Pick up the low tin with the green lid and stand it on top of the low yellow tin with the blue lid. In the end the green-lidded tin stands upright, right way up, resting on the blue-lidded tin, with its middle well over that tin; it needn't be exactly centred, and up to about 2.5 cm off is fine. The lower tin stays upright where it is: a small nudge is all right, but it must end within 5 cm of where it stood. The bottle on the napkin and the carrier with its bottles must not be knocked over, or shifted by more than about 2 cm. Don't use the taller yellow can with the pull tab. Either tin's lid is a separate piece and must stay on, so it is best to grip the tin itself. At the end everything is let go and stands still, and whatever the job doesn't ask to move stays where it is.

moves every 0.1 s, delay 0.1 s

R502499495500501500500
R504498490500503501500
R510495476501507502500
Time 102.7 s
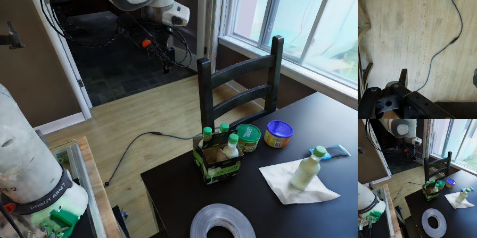C541 R480578411491597523442476578088e411468314

R516492462502511503500
R525487443503520506500
R530483430504526509500
R536480424506533512500
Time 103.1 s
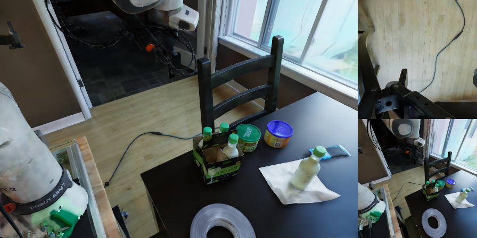C541 R488577399491596526455473585088e410468311

R540480425507537514500
R544483433507539516500
R547486441506540517500
R552490453506540519500
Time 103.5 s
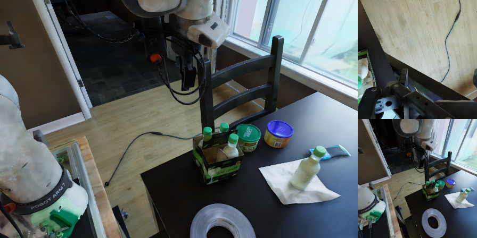C541 R501573379490593535489464593088e408469307

R558492462506539520500
R566497472505538522500
R572503478505538524500
R577510486505537525500
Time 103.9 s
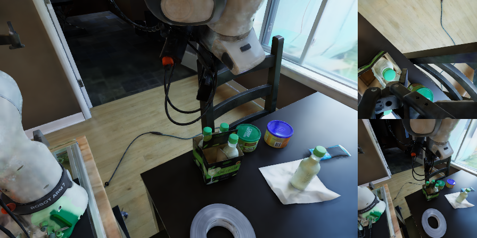C541 R519571364490588546537460584088e417469309

R580515492504536526500
R583522499504535527500
R585528504504535528500
R584542509504534529500
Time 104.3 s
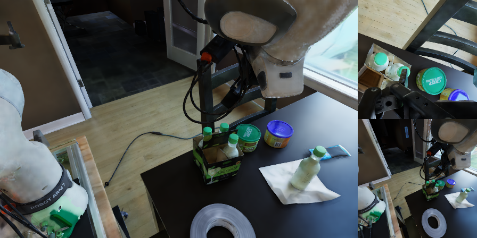C541 R537575362489583554570468564088e435472316

R582554512504533530500
R567570512504530528500
R554582511504527526500
R533583508503518519500
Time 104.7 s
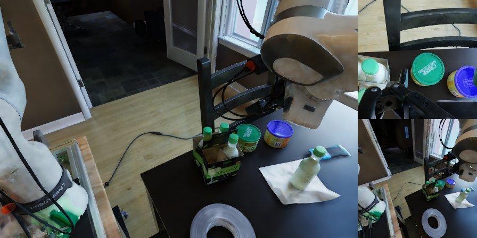C541 R557591364487578561593487535088e459483324

R518578507502511513500
R508562506502506507500
R505548505502504503500
R505530504502503500500
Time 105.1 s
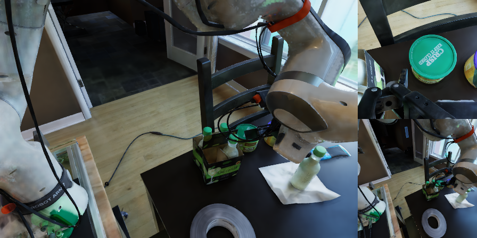C541 R560616365483575564597501524088e473496328

R505518503
R507507502
R508501501
R508498501
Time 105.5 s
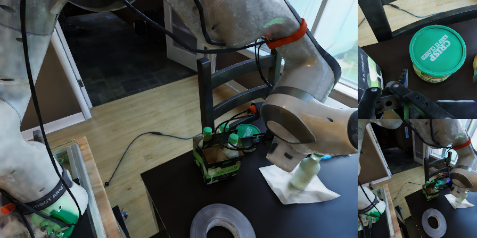C541 R559623365483575564597502523088e476500329

R508497501
R507498501
R507498502
R506498501
R504499501
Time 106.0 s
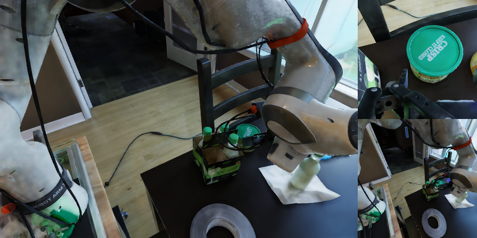C541 R561623366485574565597501522088e476500329

R502500500
hold
hold
hold
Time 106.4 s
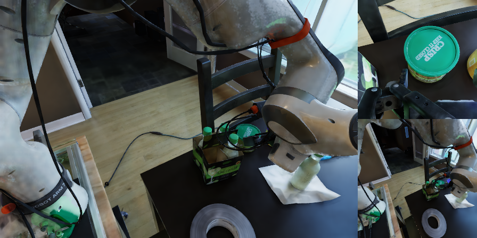C541 R561622366485574566598500522088e476500328

R497505503499501501500
R495508505499503501500
R493518513499506501500
R490526520499509501500
R487529523499507501500
R486529523499504501500
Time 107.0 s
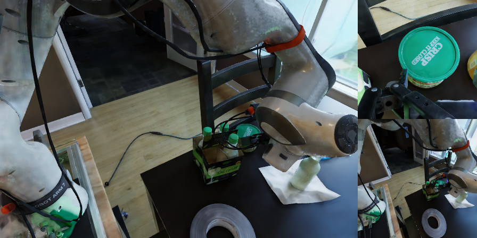C541 R562627370489574567599499516089e477501329

R488526519
R488528517
R489521512
R492513508
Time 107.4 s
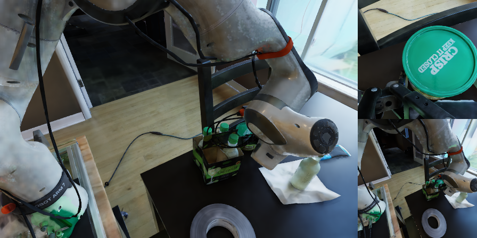C541 R559635376490574567599500514089e478504332

R495505504
R497501501
R497499500
R497499500
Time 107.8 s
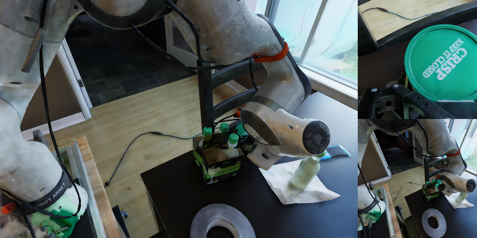C541 R558637377490574567599500514089e479505333

R497499500
R497499500
R497499499
R497499499
R497499499
R497499498
R497499498
R498498498
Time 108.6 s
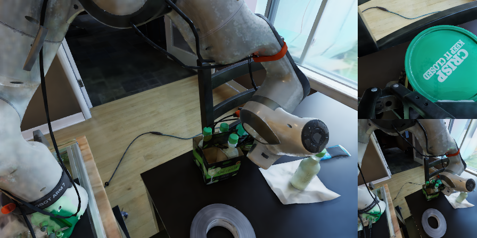C541 R558637378490574566599500514089e479505334

R498498499
R499497499
R499497500
R499498500
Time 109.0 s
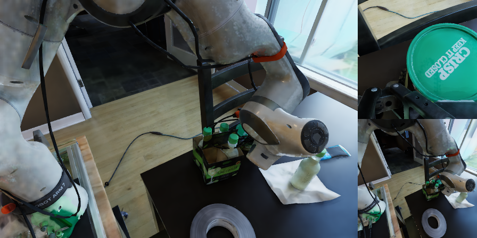C541 R558637377490574566599500514089e479505334

hold
hold
hold
hold
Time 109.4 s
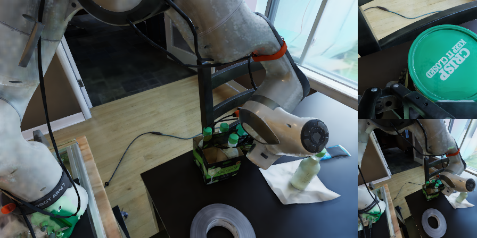C541 R557636377491574566599500514089e478504333

hold
R500500501500500500460
R500500501500500500460
R500501500500500500460
R500501500500500500460
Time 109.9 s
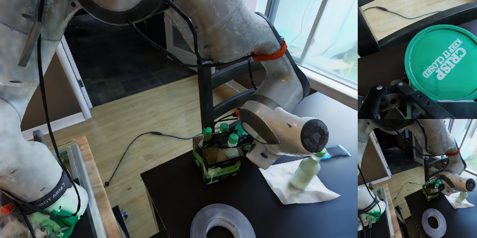C541 R557636377491574566599500514081e478504333

R500501500500500500460
R500501500500500500460
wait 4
R500497500
R500493500
R502482501
R504471502500502500490
R509454504500505500490
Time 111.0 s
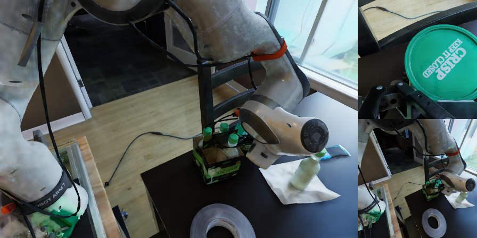C541 R558636377491574566599500514081e478503333

R514441506499509501490
R525431506499515502490
R534427506499519502490
R546443504499520502490
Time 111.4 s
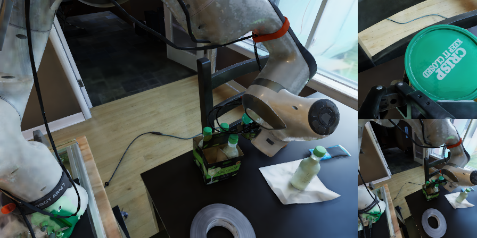C541 R564622379498574567600498505081e474498333

R555460503499520502490
R554485503500517502490
R553503504500515502490
R542513505501511502490
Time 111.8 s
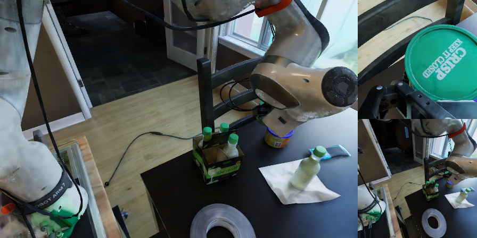C541 R577610380511575566599498486081e471496333

R535516505501508502490
R526511505501505502490
R521504505501503501490
R518498505
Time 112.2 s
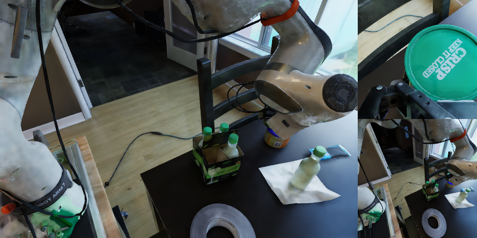C541 R582615380513575565598499481081e474500334

R516495504
R514495503
R513495503
R511497502
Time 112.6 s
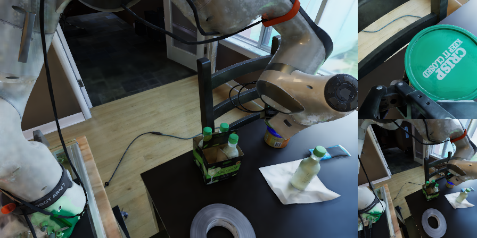C541 R584614381514575565598499480081e475501335

R508499501
R504501500
R500501500
hold
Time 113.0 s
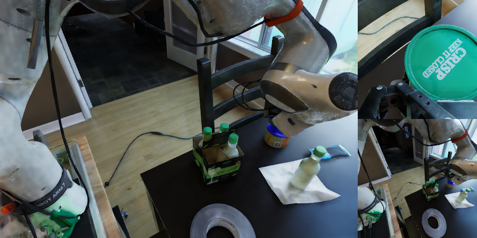C541 R587614381515575565598499478081e476502335

R497498501
R497497501
R497497501
R498498500
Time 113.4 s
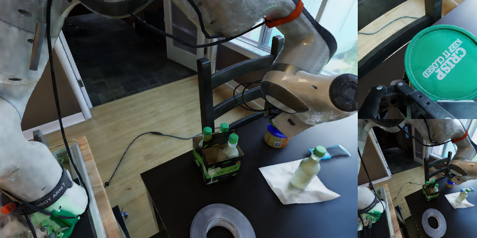C541 R586614381514574565598500479081e477503335

R498498500
R498498500
R499498500
R499498500
R499498500
R499498500
R499498500
R499499500
hold
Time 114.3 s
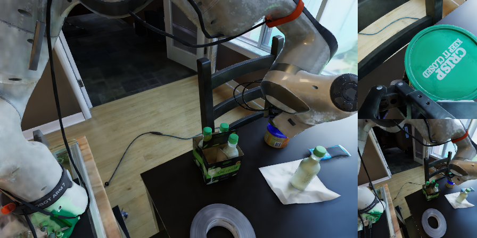C541 R586614381514574565598500479081e477503335

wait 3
R500503499
R501506498500501500490
R503512497
R505518495500502500490
R505522496
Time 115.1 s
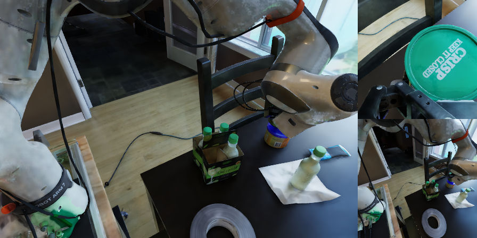C541 R587614381514574565598500479081e477503335

R506524498
R506521500
R507518502
R509513502
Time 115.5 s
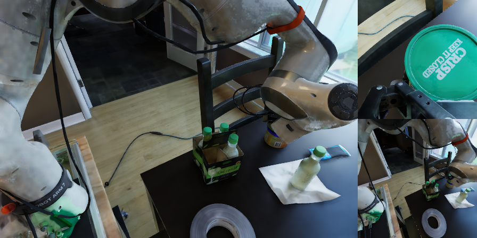C541 R586618379513574565597502477081e478504335

R510510503
R510508503
R510508502
R509508502
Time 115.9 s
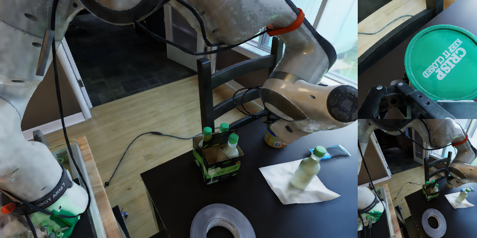C541 R586619380513574565597503477081e478505335

R508508501
R507507500
R505504500
R502502500
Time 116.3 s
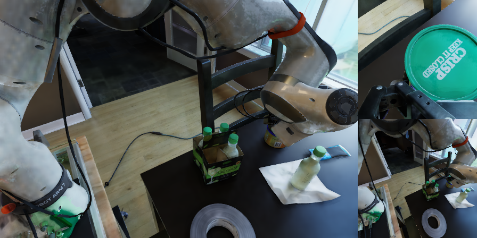C541 R588621380515574566597500478081e479507335

R500502500
R499502500
R498502499
R498502499
R498502499
R498502499
R498502499
R498502499
R498502499
R498502499
R498502499
R498502499
R498502499499500501514
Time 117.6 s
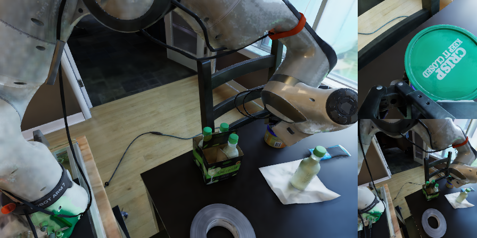C541 R588621380515574566597500478081e480507335

R498502499499500501508
R498502499499500501508
hold
R499497501
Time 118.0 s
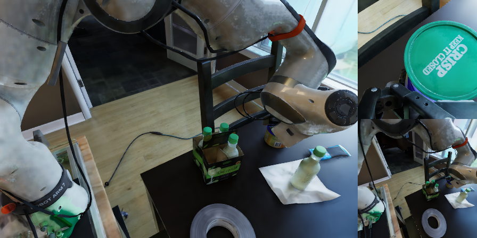C541 R588623380515575565597500477089e480507335

R500494502
R500494501
R500494501
R500494500
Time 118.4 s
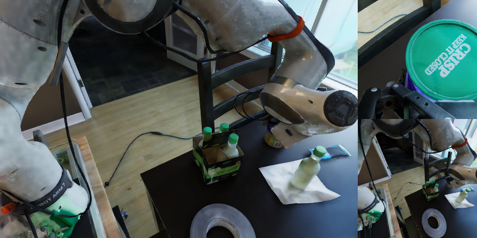C541 R588623380515575565597500477089e480508335

R500495499
R500496499
R497497498
R495497497
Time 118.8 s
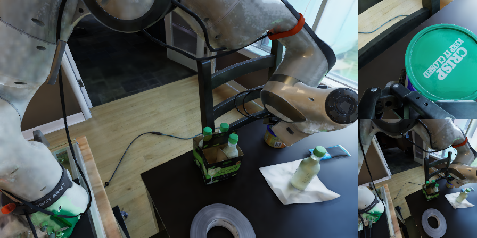C541 R588621380515575565597500477089e479507335

R493494494
R490492492
R488486487
R487481482
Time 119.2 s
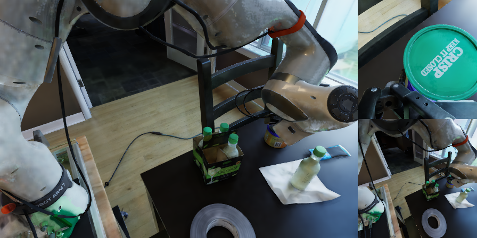C541 R589619379516575564597499477089e478505334

R485471476
R483463471
R482458470
R481456470503499502500
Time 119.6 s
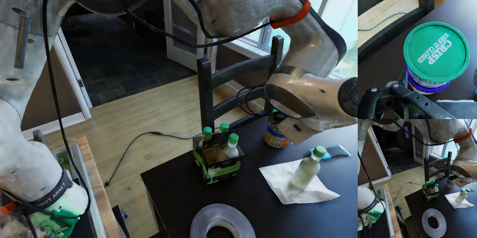C541 R588612372517576563597498477089e476501332

R482465478503499502500
R482474485502499502500
R484487493502499502500
R486496498502499502500
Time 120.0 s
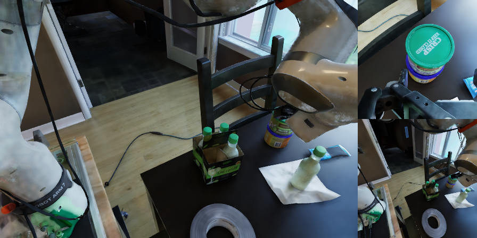C541 R586601365517575564597498476089e471494328

R488500501502499502500
R490502501501499502500
R492501501
R493500502
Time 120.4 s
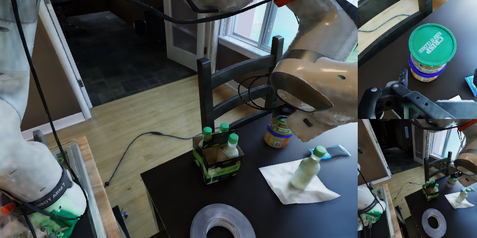C541 R585601364517575564597499476089e470493328

R493499502
R495499501
R497499500
hold
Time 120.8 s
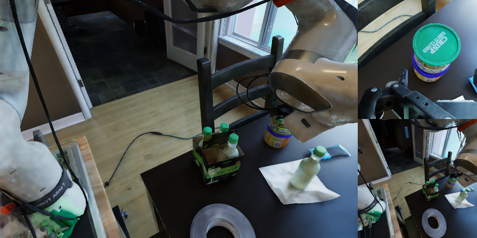C541 R583601365515575565597500477089e470492328

hold
hold
hold
hold
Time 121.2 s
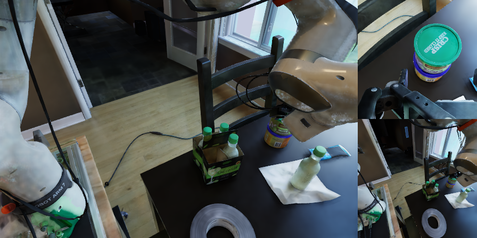C541 R583600365515575565597500477089e470492328

hold
hold
hold
hold
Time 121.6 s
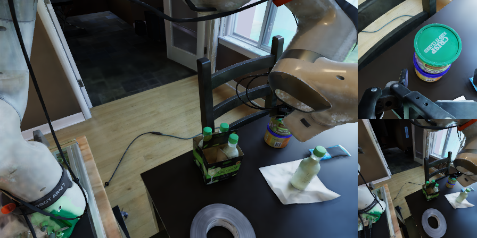C541 R583600365515575565597500477089e470492328

hold
hold
hold
hold
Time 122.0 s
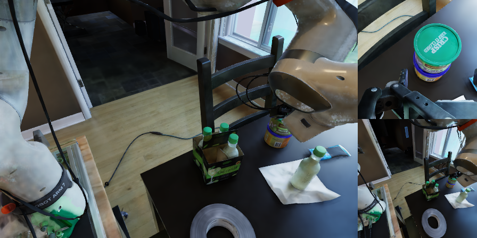C541 R583600365515575565597500477089e470492328

done
